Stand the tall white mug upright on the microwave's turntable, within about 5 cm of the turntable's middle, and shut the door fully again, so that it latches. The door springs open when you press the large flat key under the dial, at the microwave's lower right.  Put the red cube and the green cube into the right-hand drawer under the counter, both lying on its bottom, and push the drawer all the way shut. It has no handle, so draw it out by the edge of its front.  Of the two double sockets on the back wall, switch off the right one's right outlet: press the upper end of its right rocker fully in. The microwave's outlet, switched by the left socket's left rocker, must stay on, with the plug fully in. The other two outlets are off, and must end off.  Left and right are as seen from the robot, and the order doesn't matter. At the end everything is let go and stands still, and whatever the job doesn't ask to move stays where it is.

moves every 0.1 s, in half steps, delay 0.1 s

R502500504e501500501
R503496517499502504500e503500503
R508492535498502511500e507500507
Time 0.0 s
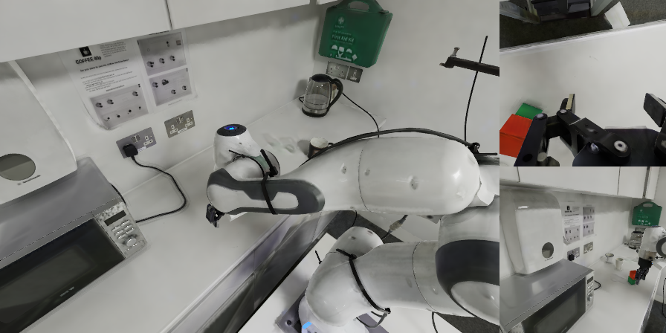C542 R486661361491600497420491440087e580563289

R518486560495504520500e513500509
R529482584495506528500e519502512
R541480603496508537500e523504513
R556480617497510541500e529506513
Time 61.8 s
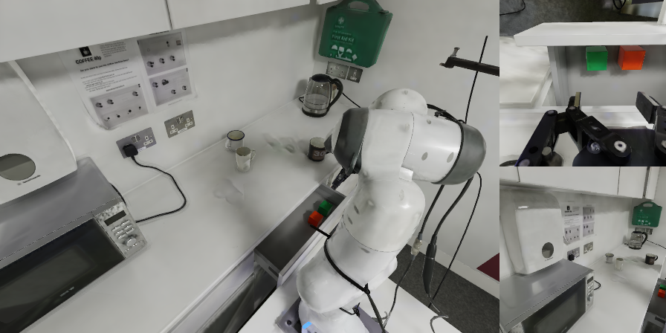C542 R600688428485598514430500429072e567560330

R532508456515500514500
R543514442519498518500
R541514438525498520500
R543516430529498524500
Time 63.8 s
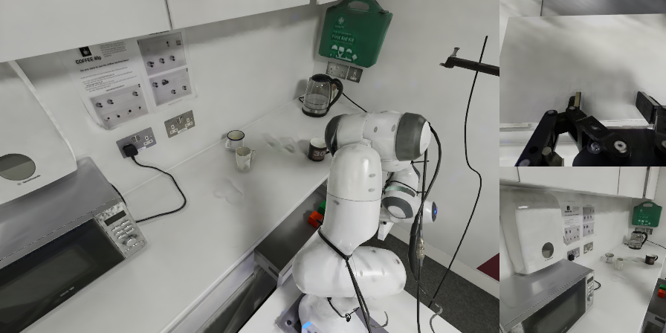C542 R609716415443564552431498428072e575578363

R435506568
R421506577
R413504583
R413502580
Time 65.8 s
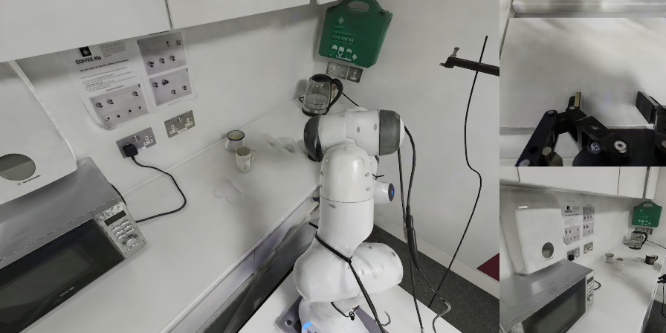C542 R585717440443564552432499427072e563579366

R489494509
R489494509
R489494509
R489494509
R488494508
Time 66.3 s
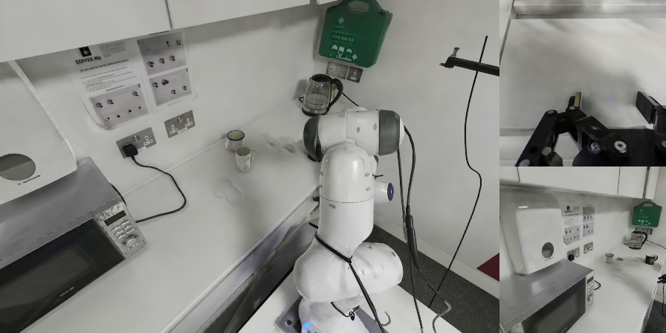C542 R585718440444565552431499428072e563579366

R486492506
R487492505
R487492505
R487492505
R487492505
R487492505
R505486488
R521480471
R543462447
R563444422
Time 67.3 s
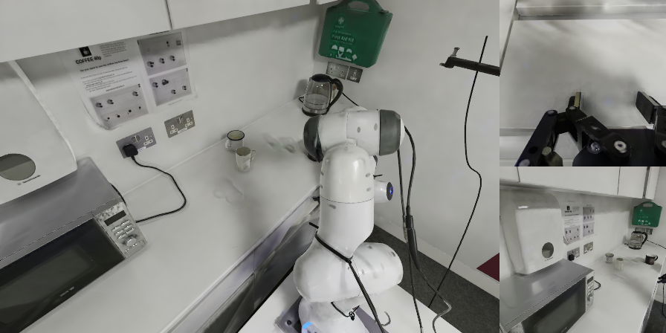C542 R585718440445565553430500428072e563579366

R558410417501500501460
R538378421502502504460
R509354435503502506460
R489346444502502504460
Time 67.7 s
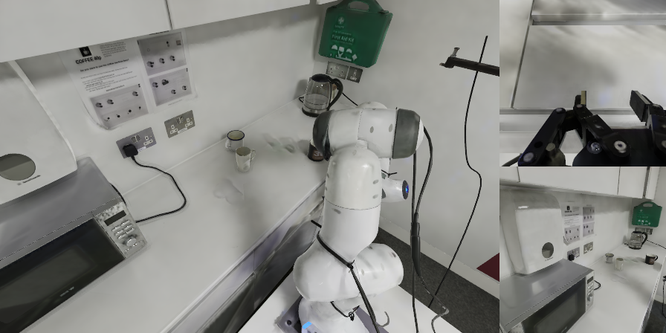C542 R593707433446566552431500428054e567572356

R481346447502502504460
R475348447500502503460
R475350447503502503470
R478354447503502503479
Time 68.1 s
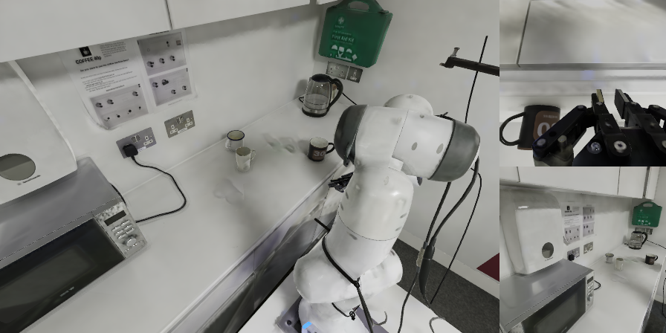C542 R592686430445566552431500428016e570561332

R481396453503502503489
R486440460
R492482465
R496510469
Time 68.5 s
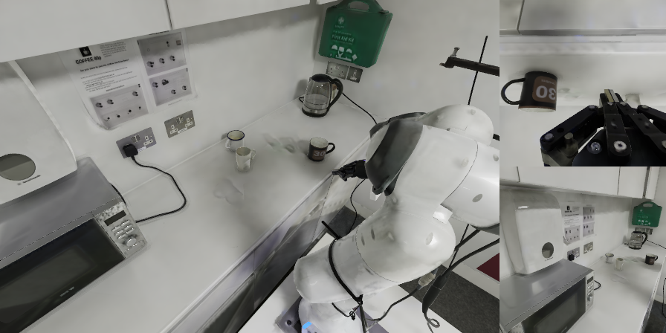C542 R590668428445563554430501428000e575559310

R500520473
R504518481
R505508488
R504500496
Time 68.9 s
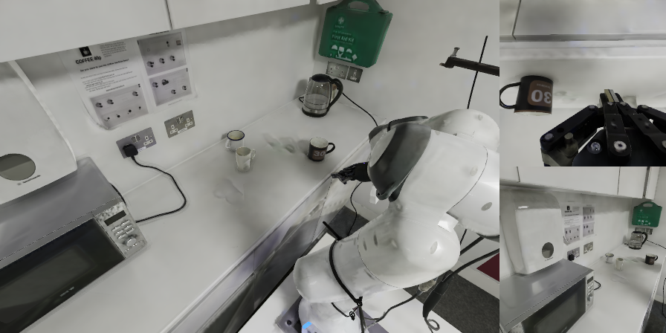C542 R589670424445565553430500428000e575559307

R503496500
R501494501
R501496501
R501496501
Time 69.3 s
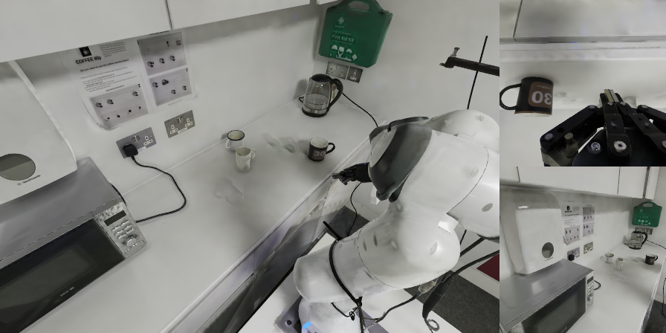C542 R590670424445565553430500428000e575559307

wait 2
R499500504e499500504
R496498513497500497500e498500511
R491494530494500495500e494498521
R484488550490500490500e490498534
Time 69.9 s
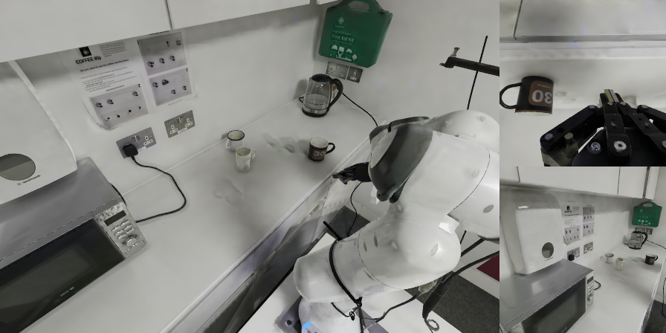C542 R590670424445565553430500429000e575559307

R475482575487500488500e485496549
R461478598482500484500e480496566
R444478617482500481500e472498583
R425476635482500478500e461498598
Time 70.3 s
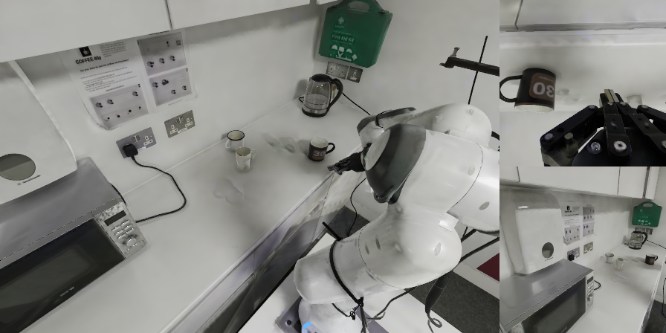C542 R585665433449570550430500429000e573558309

R398474648484500477500e450502607
R370470658486502476500e442504613
R339466662491502478500e432510614
R307464659495504482500e427514612
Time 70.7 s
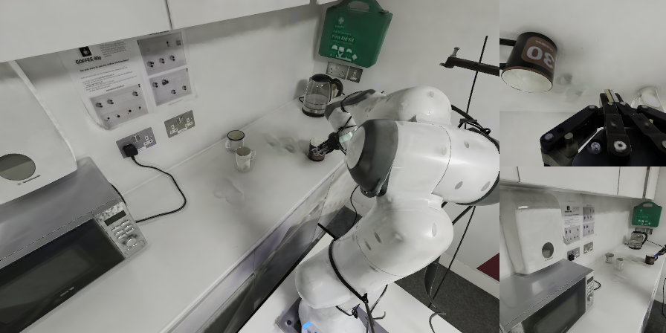C542 R569656452457577547429503430000e568558318

R277462650498502487500e419520608
R251462634501502493500e416524602
R323486595e437522583
R305484581501502499500e429524576
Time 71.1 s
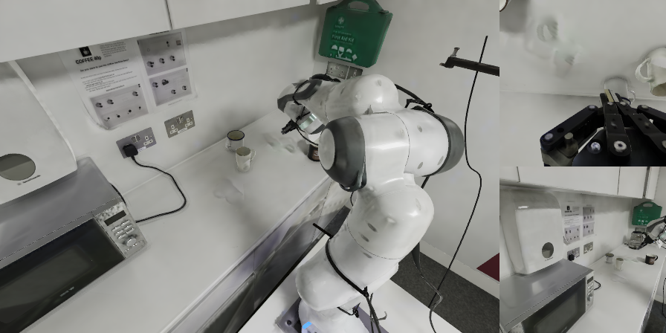C542 R535645471462578549429509430000e559559328

R285482568504502501500e424528571
R239468556506500505500e413532567
R294484541504498504500e429528557
R280490526503498508500e426532554
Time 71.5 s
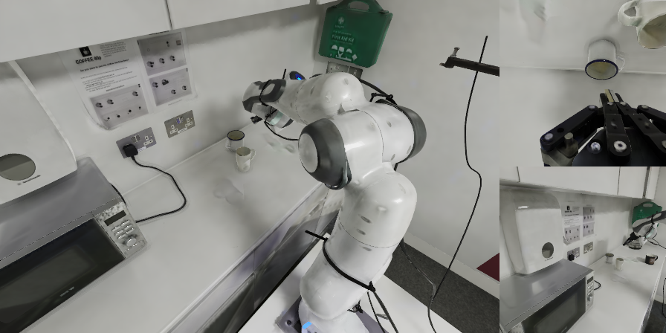C542 R508637478461576552428510431000e552561334

R280492511502498510500e424534550
R258486497502496515500e420536546
R247486479501494517500e418538541
R268494471501494517500e422538537
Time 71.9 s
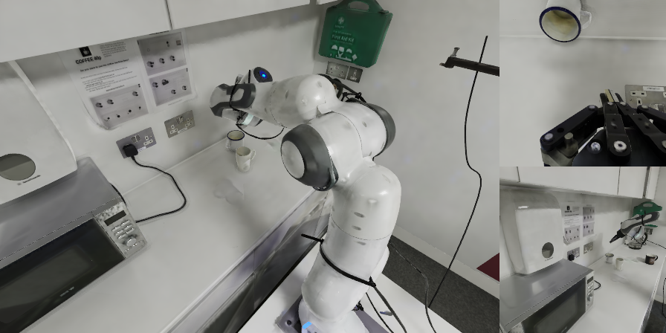C542 R474629477454570555428507431000e544564337

R306506474499496513500e431536534
R354516482496498510500e442532531
R402528494496498504500e453528527
R445536506e466524525
